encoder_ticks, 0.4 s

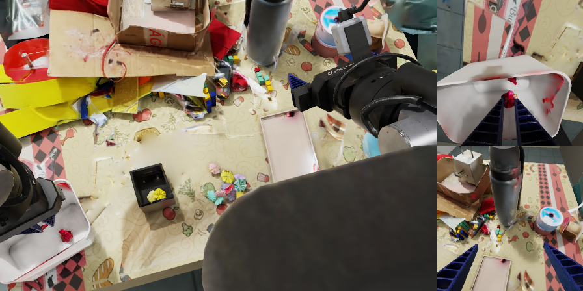R joints -10 -8 -6 -139 -14 87 -93, 435 -221 179, 80 12 -59, 15 -99 0, 103. L joints -57 79 -60 -113 82 77 25, 317 282 95, 1 0 -100, 25 -97 0, 17. Camera 101 46 836, 34 -10 -93, -27 -96 0
1937,1962,1975,469,1887,3042,992,103,1400,2948,1370,760,2986,2925,2335,17

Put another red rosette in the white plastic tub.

1937,1962,1975,469,1887,3042,992,103,1486,2906,1365,798,2910,2878,2351,0
